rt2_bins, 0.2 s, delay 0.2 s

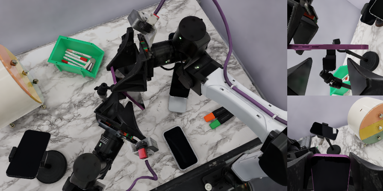R 362 -52 344, 14 99 5, 94 -12 -31, 71. L 317 -53 272, 58 -80 11, -35 -36 -86, 66. Camera 121 -16 853, 30 -15 -94, -41 -91 1

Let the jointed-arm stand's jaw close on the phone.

0 127 128 129 128 127 128 168 128 128 128 128 128 128 76
